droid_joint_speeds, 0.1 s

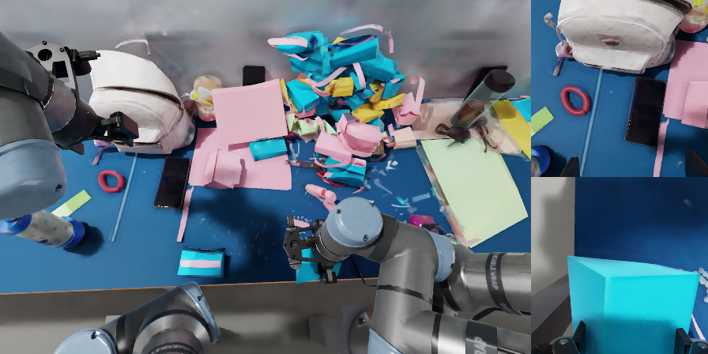R joints -21 -59 -158 -53 90 -23, 193 -150 23, 0 0 -100, 100 3 0, 67. L joints -65 -59 -123 -74 86 15, 370 285 283, 26 4 -97, 15 -99 0, 88. Camera 69 5 743, 44 -4 -90, -4 -100 3

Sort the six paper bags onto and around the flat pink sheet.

[0.00, 0.00, 0.00, 0.00, 0.00, 0.00, 0.00, 0.00, 0.00, 0.00, 0.00, 0.00, 0.00, 0.00]
